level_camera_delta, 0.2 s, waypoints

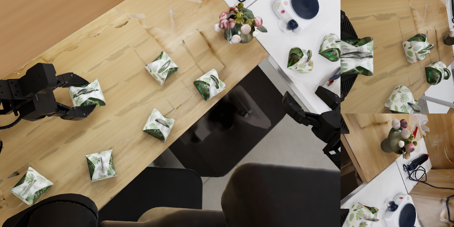R 567 711 231, -19 57 80, 98 3 21, 108. L -3 784 189, 71 66 26, 34 0 -94, 56. Camera 841, 26 95 19, 96 -27 0

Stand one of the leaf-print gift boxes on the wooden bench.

L489499519500483500495
